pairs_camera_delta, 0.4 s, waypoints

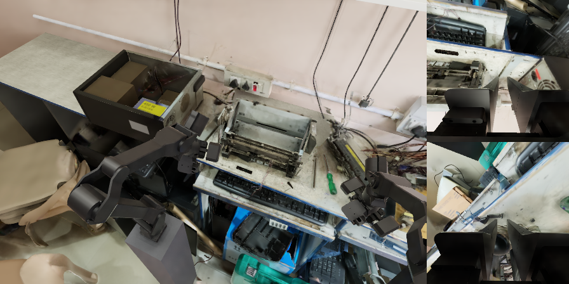R 503 235 856, 27 53 81, -37 -72 59, 16. L -57 24 913, 16 10 98, -96 -21 17, 15. Camera 844, -1 -63 -78

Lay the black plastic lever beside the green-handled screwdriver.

R: position x=+2 y=+8 z=+10 rotation rx=+0.2 ry=-0.1 rz=+0.1 grip=-1 | L: position x=+0 y=+0 z=+0 grip=+1
